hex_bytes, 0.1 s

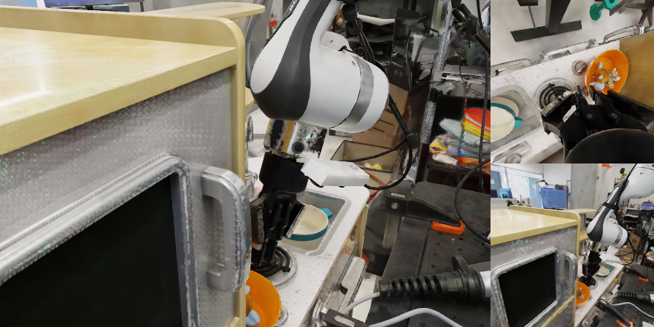R 27 412 554, -24 93 -27, -62 -36 -70, 27. Camera 563, 0 42 91, 100 0 0

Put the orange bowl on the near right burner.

805804800800800800B3B
